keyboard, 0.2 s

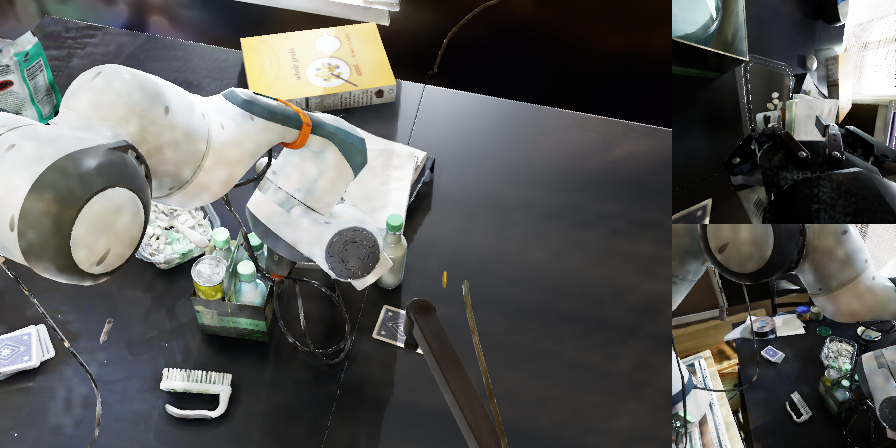R -8 965 736, -9 70 71, 10 -70 70, 62. Camera 1037, 0 80 60, 100 0 0

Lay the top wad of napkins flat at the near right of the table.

> x40
